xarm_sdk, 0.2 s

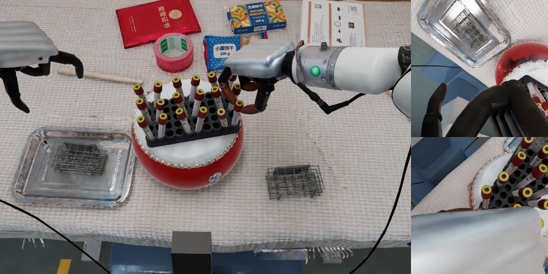R 360 -60 210, -35 36 -87, 70 71 1, 15, tips -12 96 117, -30 111 147, -27 73 82, -42 76 72, -57 80 60. L 367 271 241, -24 -24 -94, 72 -70 0, 97, tips 15 73 145, 23 160 146, 27 80 87, 42 86 73, 58 86 61. Camera -12 -17 722, 51 3 -86, 2 -100 -2
right.set_servo_cartesian([360.4, -59.9, 210.0, 179.2, -30.1, 135.6])
right.set_gripper_position(119)
right.move_thumb(-12.2, 96.2, 117.0)
right.move_index(-29.6, 111.0, 147.0)
right.move_middle(-26.5, 73.3, 82.2)
right.move_ring(-42.0, 75.7, 72.4)
right.move_little(-57.4, 80.5, 59.9)
left.set_servo_cartesian([366.9, 270.5, 240.5, -179.9, 19.9, 45.7])
left.set_gripper_position(794)
left.move_thumb(14.5, 73.3, 144.8)
left.move_index(22.8, 159.9, 146.3)
left.move_middle(26.5, 79.8, 87.1)
left.move_ring(41.7, 85.6, 73.4)
left.move_little(57.6, 85.9, 60.8)

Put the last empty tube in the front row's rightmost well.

right.set_servo_cartesian([358.0, -58.3, 213.5, 178.0, -29.7, 136.2])
right.set_gripper_position(285)
right.move_thumb(-13.7, 94.1, 121.8)
right.move_index(-30.0, 118.1, 149.6)
left.set_servo_cartesian([367.0, 270.7, 240.5, -179.9, 19.9, 45.8])
left.set_gripper_position(850)
left.move_thumb(14.4, 73.8, 144.6)
left.move_index(23.0, 159.3, 146.5)
left.move_ring(41.8, 85.6, 73.5)
